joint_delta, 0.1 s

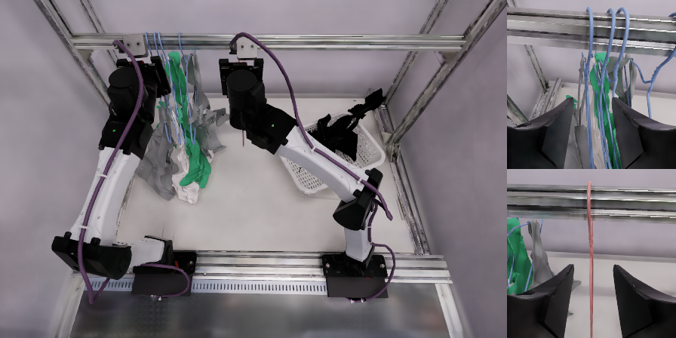R joints 58 111 125 -14 54 1, 391 52 466, 100 7 1, 7 -100 -3, 46. L joints -11 71 84 -13 -19 -1, 399 286 459, 99 14 -1, 14 -99 0, 44. Camera -178 4 957, 50 2 -87, 2 -100 -1

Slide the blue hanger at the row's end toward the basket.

R505528531487501484499 L500500500500500500501
